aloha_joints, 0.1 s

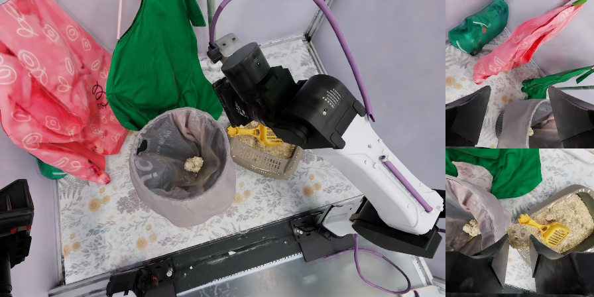R joints 35 101 120 -67 13 12, 356 -87 329, 67 20 -72, 32 -95 3, 28. L joints -5 49 82 -52 -24 -49, 241 334 415, 89 35 -30, 46 -65 61, 87. Camera 144 -1 767, 26 -7 -96, -27 -96 0
[-0.093, 0.863, 1.431, -0.907, -0.420, -0.847, 1.00, 0.608, 1.757, 2.093, -1.171, 0.219, 0.202, 0.33]

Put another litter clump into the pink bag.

[-0.093, 0.863, 1.431, -0.907, -0.420, -0.847, 1.00, 0.682, 1.800, 2.230, -1.193, 0.157, 0.124, 0.25]
